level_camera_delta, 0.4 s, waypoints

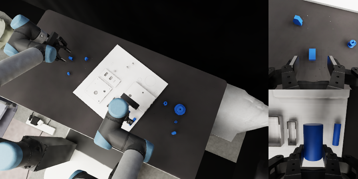R -59 1052 121, 0 100 0, 78 0 -62, 30. L -388 1085 472, 51 83 -22, -39 0 -92, 49. Camera 1130, 0 97 24, 100 0 0

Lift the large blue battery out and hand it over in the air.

R500496501501500500470 L500496500501500500499
